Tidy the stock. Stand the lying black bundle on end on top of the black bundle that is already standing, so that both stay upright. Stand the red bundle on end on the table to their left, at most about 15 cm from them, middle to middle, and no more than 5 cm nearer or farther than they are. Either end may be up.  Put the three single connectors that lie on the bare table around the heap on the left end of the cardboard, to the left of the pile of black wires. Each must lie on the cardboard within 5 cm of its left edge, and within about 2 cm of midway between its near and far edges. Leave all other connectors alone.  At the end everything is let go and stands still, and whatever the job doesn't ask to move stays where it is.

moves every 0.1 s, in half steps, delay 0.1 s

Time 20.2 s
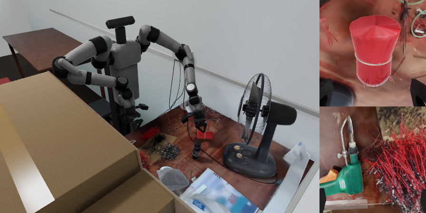C534 R460692484500600496566497425089e384605490 L565715508534594497508501600075e536623588

hold
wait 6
L510528502
L518550502
L518556502
L503536499
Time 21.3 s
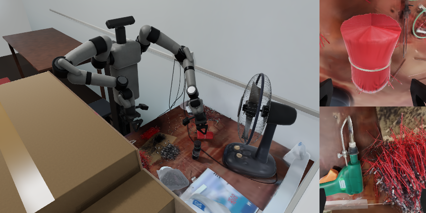C534 R460692484500600496566497425089e384605490 L569722510536593499508499600075e535626586

L502524490
L508522490
L510526495
L504526500
L501518496
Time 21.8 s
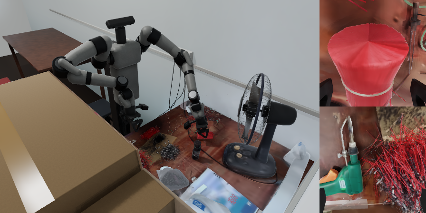C534 R460692484500600496566497425089e384605490 L570727509536593498508499600075e534630584

L502512494
L504512495
L503512497
L501512496
L501510496
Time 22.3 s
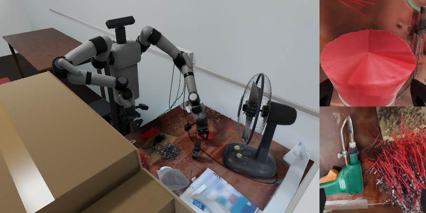C534 R460692484500600496566497425089e384605490 L571730509535593498508499600075e533633582

L503508497
L501506498497498501460
L499502497497498501460
L500500496497500501460
L501502498499500502460
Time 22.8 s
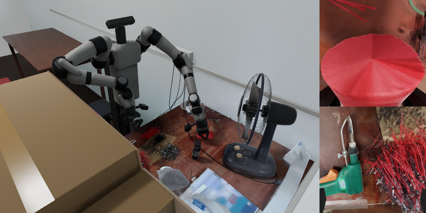C534 R460692484500600496566497425089e384605490 L571731509535594498508499600056e533633581

L501500498497498501460
L501500498497500501460
hold
hold
hold
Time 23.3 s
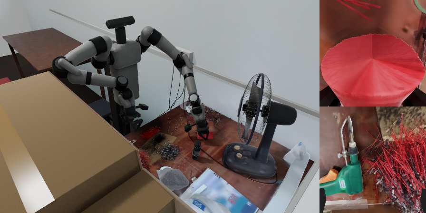C534 R460692484500600496566497425089e384605490 L571731508535594497508500600056e533633583

hold
L499464497491490512490
L497428497483482524490
L508428496480476525490
L524442494482474521490
L511470493483476524490
L500482489480478525490
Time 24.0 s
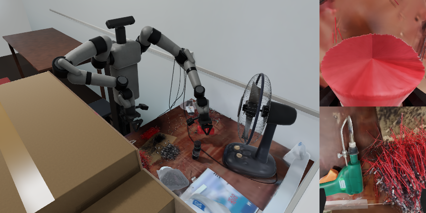C534 R460692484500600496566497425089e384605490 L571719505515598486487516598056e536629588

L497490486480478527490
L498494489481478527490
L500494487480478527490
L502496490480476527490
L501498492481476527490
